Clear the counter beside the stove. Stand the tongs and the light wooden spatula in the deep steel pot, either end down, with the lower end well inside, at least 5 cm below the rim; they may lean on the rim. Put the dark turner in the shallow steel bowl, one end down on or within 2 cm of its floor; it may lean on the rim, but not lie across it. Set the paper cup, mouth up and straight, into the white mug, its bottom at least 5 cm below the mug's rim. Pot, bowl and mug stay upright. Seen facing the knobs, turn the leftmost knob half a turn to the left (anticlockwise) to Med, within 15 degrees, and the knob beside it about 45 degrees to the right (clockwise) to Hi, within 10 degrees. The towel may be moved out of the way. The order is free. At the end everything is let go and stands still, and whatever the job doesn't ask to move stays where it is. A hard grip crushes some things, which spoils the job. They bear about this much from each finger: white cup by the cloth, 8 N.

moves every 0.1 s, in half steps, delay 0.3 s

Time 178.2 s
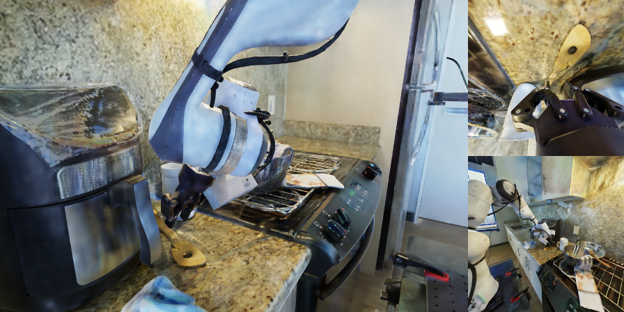C515 R467579401459588524442496418038e558451336

hold
R492520504
R487538506
R483550511
R478558520
R474554525
R474548527
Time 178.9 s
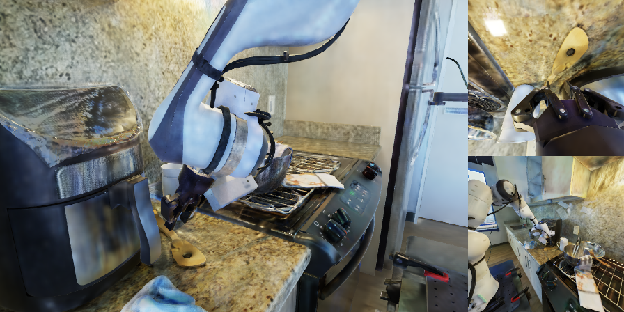C515 R467580399460588523443495418038e557451337

R475538523
R476532521
R479524518
R479522518
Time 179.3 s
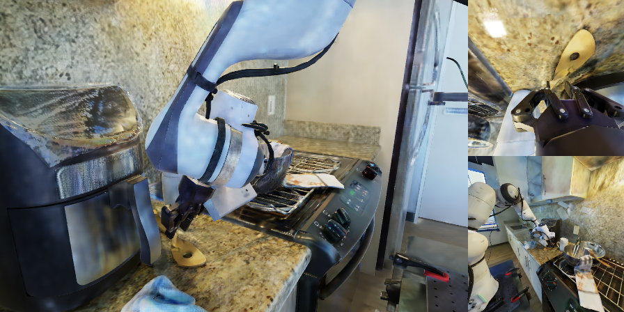C515 R467585400460589523443495418038e555454339

R481518517
R483518517
R486518516
R486518516
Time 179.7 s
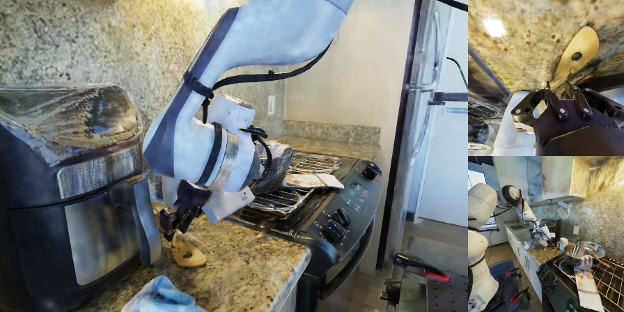C515 R466587400460589523443495418038e554455340

R488518515502500501461
R490514511502500501461
R494508506502500501465
R497502501500500500474
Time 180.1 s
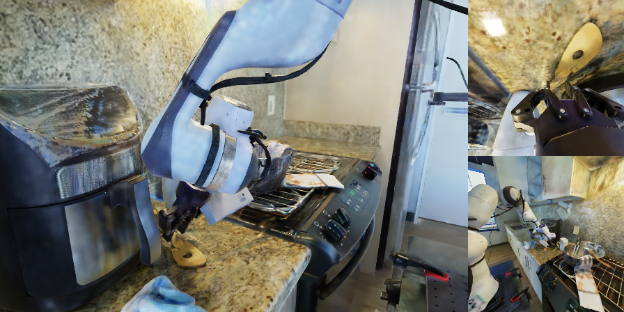C515 R465588401460588523443495418037e553457341

R503502497500500500482
R504502495498500499482
R504502495498500499482
R504502495
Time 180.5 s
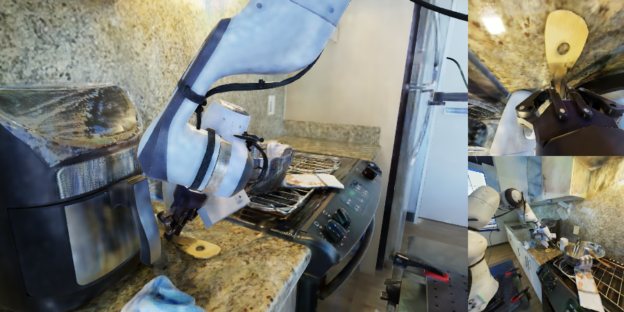C515 R463589403459588524443496418018e552459342

R504502495
R504502495
R504502495
R504496495
R504490495
R508482490
R512476485
R515474482
R516472478
R519468477
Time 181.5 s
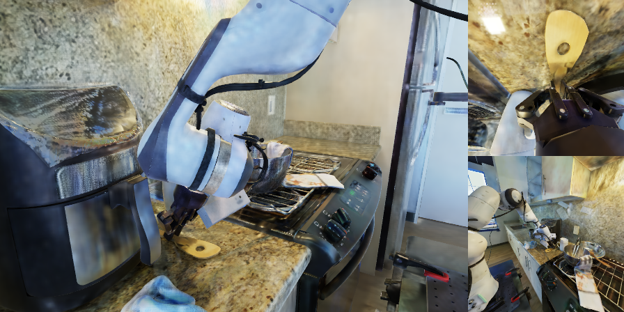C515 R463589403459588525443496418018e552459341

R521466478
R522464480
R518466485
R514468490
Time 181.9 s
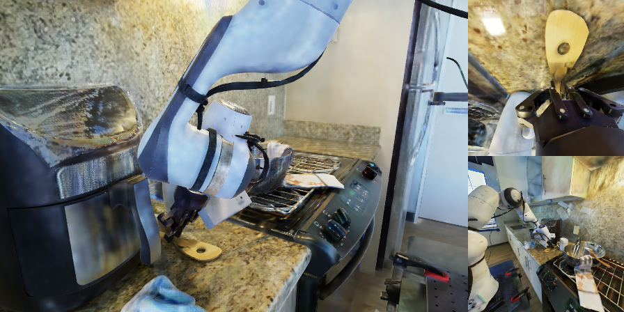C515 R464589400459588524443496418018e552458340

R512470496
R510472497
R509472499
R507472498
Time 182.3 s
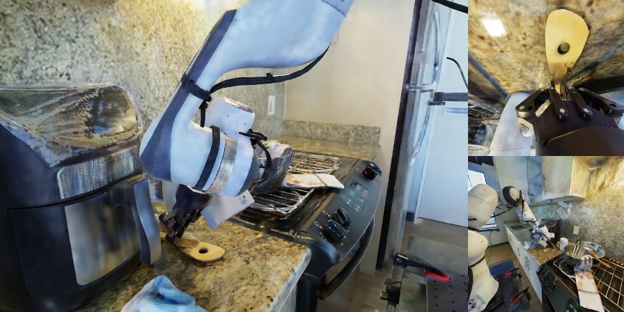C515 R465588398460588523443496418018e553456340

R507474498
R505482498
R505490498
hold
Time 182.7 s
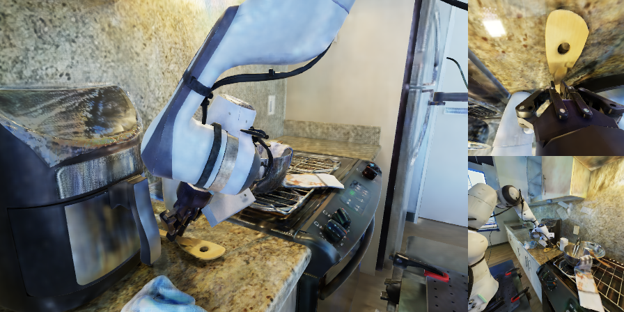C515 R466586398459588524443495418018e554455339

R501504503
R499506504
R497504503
R495504502
